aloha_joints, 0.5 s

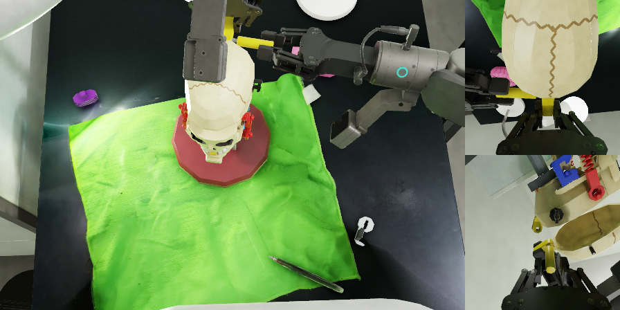R joints 69 52 -102 -86 -82 10 -47, 456 -36 261, 22 98 1, -87 19 45, 25. L joints -115 6 124 -66 -12 -50 -59, 488 14 265, 6 -6 -100, 19 98 -5, 14. Camera 105 19 891, 30 -1 -95, -3 -100 0
[-2.004, 0.103, 2.171, -1.145, -0.212, -0.872, -1.034, 0.19, 1.208, 0.907, -1.773, -1.495, -1.424, 0.183, -0.827, 0.35]

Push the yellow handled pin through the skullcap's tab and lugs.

[-2.004, 0.103, 2.171, -1.145, -0.212, -0.872, -1.034, 0.00, 1.211, 0.899, -1.772, -1.503, -1.423, 0.173, -0.801, 0.19]
